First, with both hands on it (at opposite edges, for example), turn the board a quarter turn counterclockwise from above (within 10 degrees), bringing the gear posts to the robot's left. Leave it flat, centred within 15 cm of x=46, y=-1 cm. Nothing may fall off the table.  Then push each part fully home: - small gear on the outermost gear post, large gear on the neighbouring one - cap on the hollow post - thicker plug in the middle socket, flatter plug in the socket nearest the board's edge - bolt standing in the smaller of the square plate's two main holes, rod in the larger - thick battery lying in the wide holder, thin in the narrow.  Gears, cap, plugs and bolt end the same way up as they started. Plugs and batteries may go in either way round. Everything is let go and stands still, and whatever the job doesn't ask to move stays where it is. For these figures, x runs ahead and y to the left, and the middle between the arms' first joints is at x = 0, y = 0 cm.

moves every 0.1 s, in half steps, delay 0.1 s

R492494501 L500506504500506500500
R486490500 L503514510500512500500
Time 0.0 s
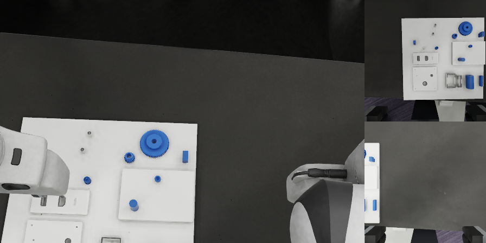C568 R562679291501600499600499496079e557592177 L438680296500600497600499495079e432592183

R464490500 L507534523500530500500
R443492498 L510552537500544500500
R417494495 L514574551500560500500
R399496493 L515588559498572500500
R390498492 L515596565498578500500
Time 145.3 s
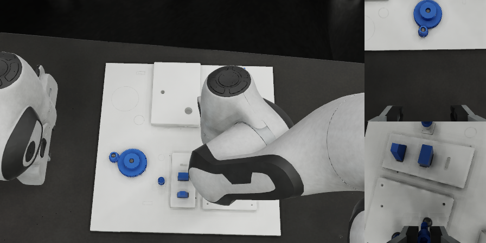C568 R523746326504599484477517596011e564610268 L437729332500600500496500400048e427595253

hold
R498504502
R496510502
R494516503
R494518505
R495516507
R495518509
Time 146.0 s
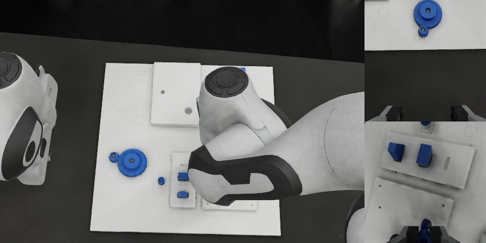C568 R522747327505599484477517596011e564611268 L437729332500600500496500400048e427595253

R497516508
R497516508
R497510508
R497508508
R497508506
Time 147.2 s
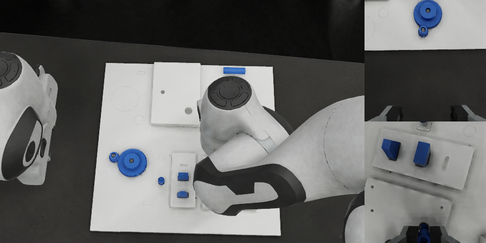C568 R522749327502600492477509597011e564611268 L437729332500600500496500400048e427595253

R502508496517500508490
R502508496511500505490
R500508496
R500508496
R500508498
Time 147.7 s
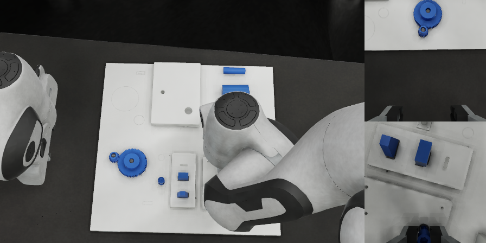C568 R522749327499600500476500597011e563610268 L437729332500600500496500400048e427595253

R500508498
R500508498
R500508498
R500508498
R500508498
R500502500500500502517
R500494502500500502517
R500486502500500502517
R500478500
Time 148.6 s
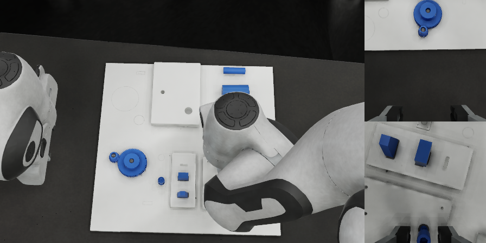C568 R522749327499600500476500597029e563610268 L437729332500600500496500400048e427595253

R500458500
R500440498500502502500
R506432503498512502500
R515430506498518500500
R522446516496532498500
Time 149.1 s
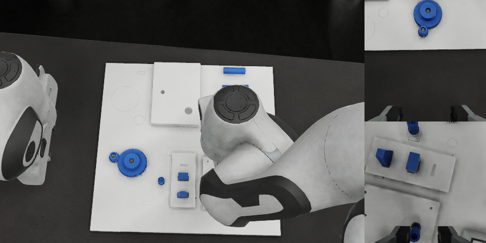C568 R520745329497600502480498598028e563608266 L437729332500600500496500400048e427595253

R523462524496544498500
R520476532496556498500
R518484538496562498500
R519490544496566498500
R513492547494566499500
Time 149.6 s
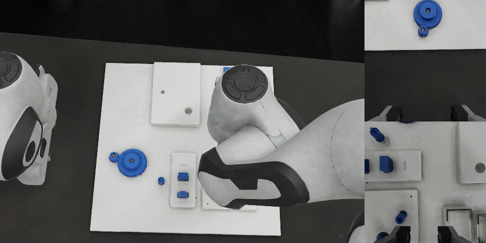C568 R524739336498600503510498600028e563606264 L437729332500600500496500400048e427595253

R510496549494566501510
R508498549494568501510
R508500551494568501515
R508500551494568501509
R508500553494568501514
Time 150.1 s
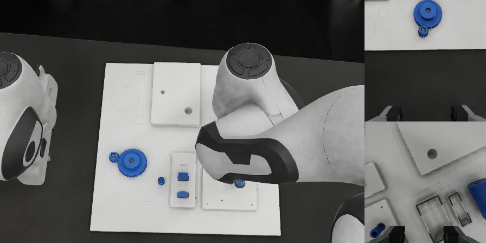C568 R526739345499600503549498587042e560609267 L437729332500600500496500400048e427595253

R508498553494568501509
R508498553494568503514
R506498554496568502509
R506496556496568502514
R506496556494568503509
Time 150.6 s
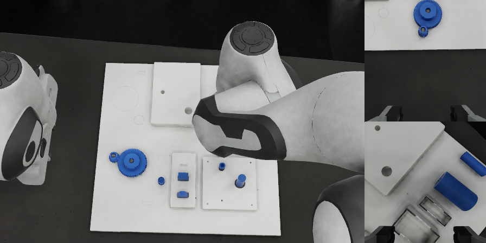C568 R528739356500600503581499559061e558613270 L437729332500600500496500400048e427595253

R506496556494568503514
R506496556494568503509
R506498554494566503508
R506498552494562503500
R503498542496550502500
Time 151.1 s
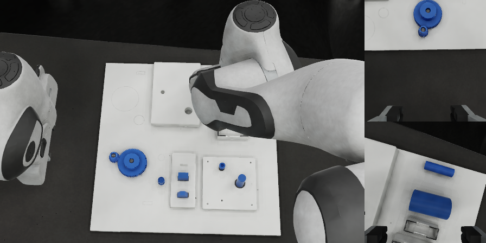C568 R531739365500600502598499521076e555617274 L437729332500600500496500400048e427595253

R502496532496540502500
R498508520496526502500
R497520510494516503500
R496526504494508505500
R498528502496506504500
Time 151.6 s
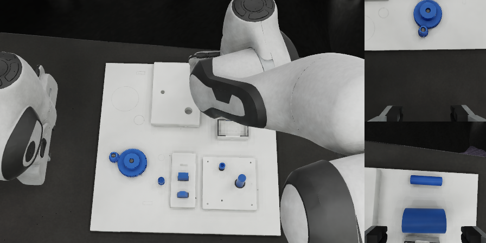C568 R531741370501600502600499503076e553621277 L437729332500600500496500400048e427595253

R498518502496504504500
R498506504
R496496504
R496492504
R496490504
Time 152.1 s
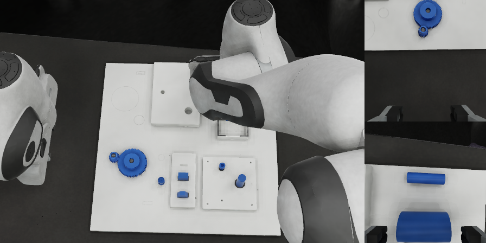C568 R531745370501600500600499502076e553624279 L437729332500600500496500400048e427595253

R498492502
R500494500
R502496498
R502496496
R502496496
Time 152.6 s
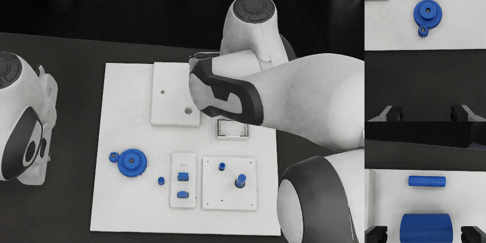C568 R531745371499600501600501500076e553624279 L437729332500600500496500400048e427595253

R502496496
R502496496
R502496496
R502496496
R502496496
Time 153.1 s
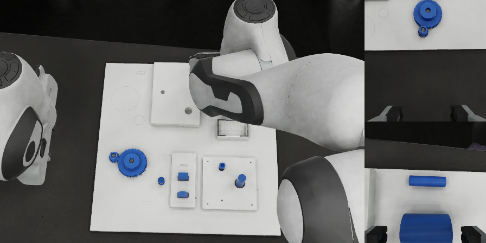C568 R531745371499600501600501501076e553624278 L437729332500600500496500400048e427595253

R502496496
R502498496
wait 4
R502508496
R502516496
R502522498
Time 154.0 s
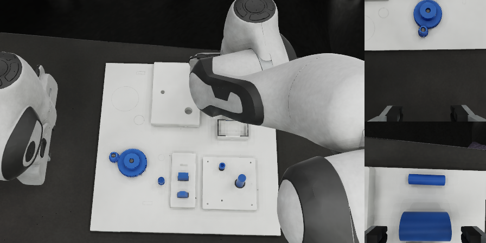C568 R531745370499600500600501501076e553623278 L437729332500600500496500400048e427595253

R500526498
R498524502
R497520506
R497518508
R495516511
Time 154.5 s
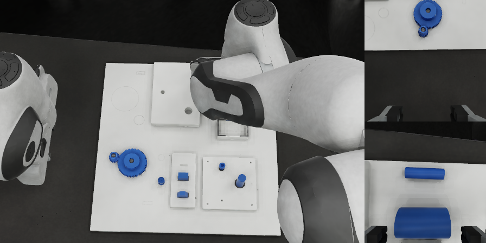C568 R532746369500600498600500501076e553624278 L437729332500600500496500400048e427595253

R495516511
R495516511
R497514510
R497512508
R499506508
R499502508
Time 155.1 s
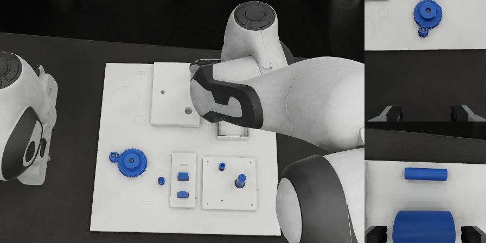C568 R531748369499600500600501501076e553625279 L437729332500600500496500400048e427595253

R499498508
R499496506
R500498504
hold
hold
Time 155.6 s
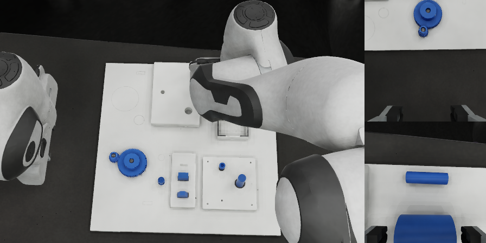C568 R531748370499600501600501501076e553625279 L437729332500600500496500400048e427595253

hold
hold
R500500498500500498472
R500498498500500498472
R500498498500500498484
R500498498500500500491
